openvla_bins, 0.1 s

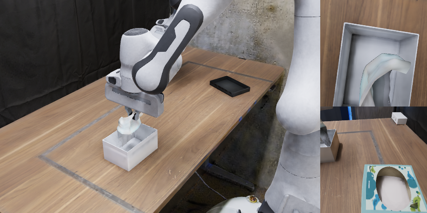R -6 -230 1392, -52 84 -13, -71 -35 61, 0. L -87 30 1057, -7 84 53, -87 -31 38, 3. Camera 701, 0 -87 -50

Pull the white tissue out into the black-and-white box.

128 128 128 128 128 128 0 129 135 130 130 127 130 0
